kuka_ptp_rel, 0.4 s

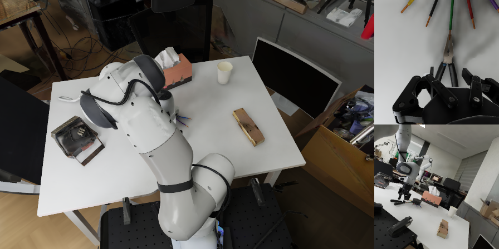R joints 49 40 -27 -134 64 160 150, 446 91 26, 0 0 -100, -7 -100 0, 70. Camera -303 51 1146, 61 -4 -79, -7 -100 0

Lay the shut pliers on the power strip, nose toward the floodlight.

PTP_REL {A1 0.23, A2 -3.00, A3 -0.01, A4 -4.40, A5 3.43, A6 1.80, A7 -13.30}
GRIP(37.0)
